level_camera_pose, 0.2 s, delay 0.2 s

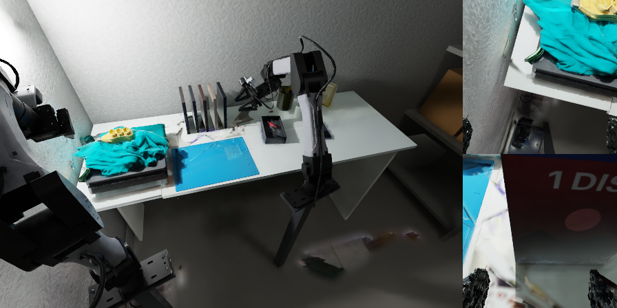R 35 561 859, -86 48 -17, -22 -7 97, 69. L -434 355 392, -23 88 42, 88 1 48, 94. Camera 669, 0 72 70, 100 0 0
R509640465414548483478493597069 L391589348477588542588501548094

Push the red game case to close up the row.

R503653468413544477475501597070
